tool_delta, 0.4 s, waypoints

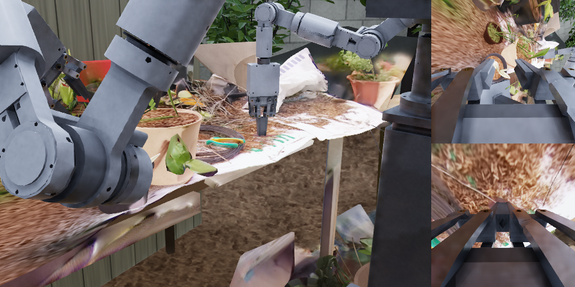R 141 382 1351, 0 100 0, 98 0 19, 0. L -248 168 774, 18 67 72, 55 -68 49, 36. Camera 399, 0 30 95, 100 0 0

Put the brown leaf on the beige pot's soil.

R449546502509506550500 L499498500500500500502
